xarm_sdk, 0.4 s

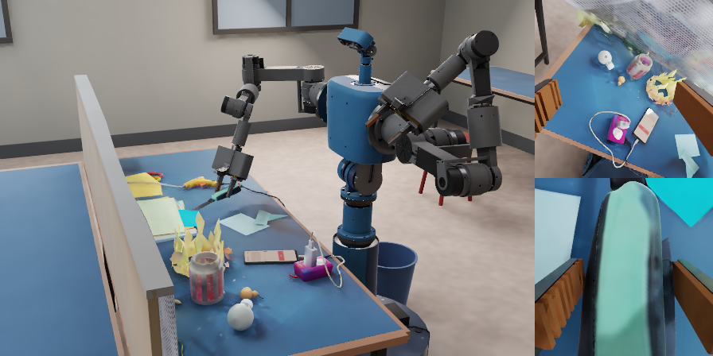R 430 -181 75, 39 18 -90, 53 -85 6, 45. L 226 490 447, 80 1 -60, 31 -86 41, 68. Camera 950 1675 828, -32 -88 -34, -94 35 0
right.set_servo_cartesian([429.9, -181.3, 75.1, 176.5, -25.1, 33.2])
right.set_gripper_position(567)
left.set_servo_cartesian([226.0, 489.6, 447.4, 146.1, -43.4, 44.9])
left.set_gripper_position(850)

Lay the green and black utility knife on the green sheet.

right.set_servo_cartesian([498.4, -180.0, 69.9, 174.7, -24.5, 41.9])
right.set_gripper_position(505)
left.set_servo_cartesian([225.9, 489.6, 447.3, 146.1, -43.4, 44.9])
